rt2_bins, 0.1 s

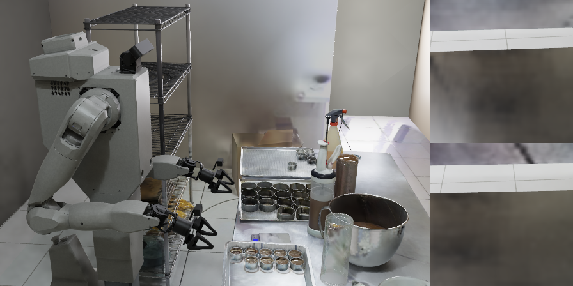R 439 -239 -60, 93 1 -37, 0 -100 -1, 89. L 446 235 -71, 93 -2 -38, -2 -100 1, 89. Camera 685 -1768 873, -14 93 -34, 99 15 0

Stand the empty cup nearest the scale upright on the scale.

0 125 128 134 128 128 128 3 128 129 128 128 128 128 3
